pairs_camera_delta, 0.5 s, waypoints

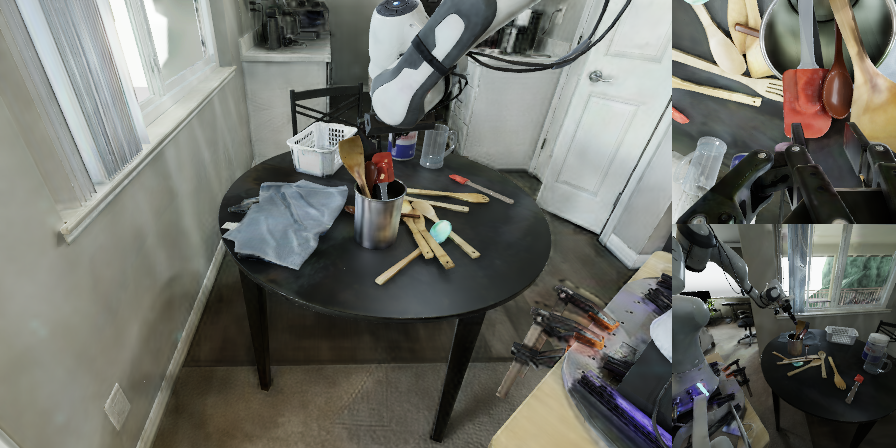R 122 -200 882, 7 45 89, -100 9 3, 34. Camera 616, 1 -83 -56

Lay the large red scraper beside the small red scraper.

position x=+7 y=+98 z=+76 rotation rx=-10.1 ry=+2.2 rz=+0.3 grip=+1
